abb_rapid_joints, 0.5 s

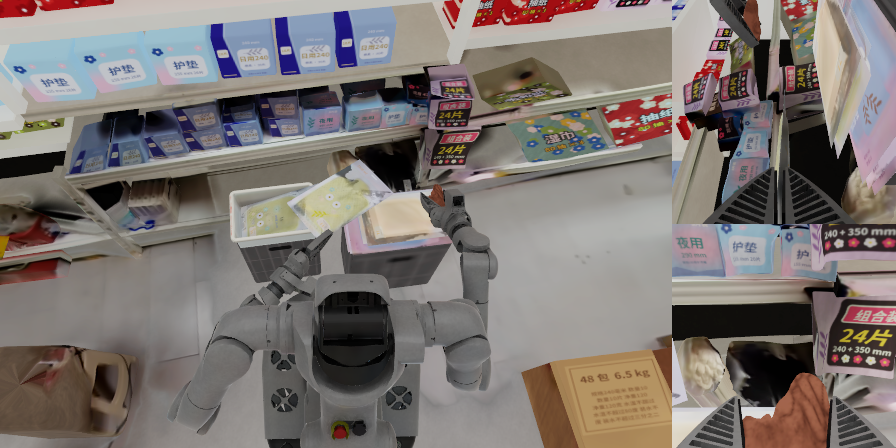R joints -69 -13 22 -148 15 -74 16, 516 -315 661, 84 9 -53, 11 -99 0, 67. L joints 87 29 7 -112 80 -21 22, 407 38 605, 76 -65 0, 1 1 -100, 5. Camera -197 41 1818, 47 -2 -88, -3 -100 1
T_ROB_R: MoveAbsJ [-69.0,-13.2,22.4,-148.4,14.6,-73.5,16.4], vmax, fine, tool0;
T_ROB_R: g_MoveTo 66.9;
T_ROB_L: MoveAbsJ [87.5,29.3,7.4,-111.7,79.8,-20.7,22.4], vmax, fine, tool0;
T_ROB_L: g_MoveTo 4.5;

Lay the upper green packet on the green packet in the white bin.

T_ROB_R: MoveAbsJ [-73.0,-14.7,18.7,-137.9,14.0,-58.8,14.8], vmax, fine, tool0;
T_ROB_R: g_MoveTo 26.8;
T_ROB_L: MoveAbsJ [99.9,22.9,-0.2,-113.8,78.0,-8.3,28.0], vmax, fine, tool0;
T_ROB_L: g_MoveTo 0.0;
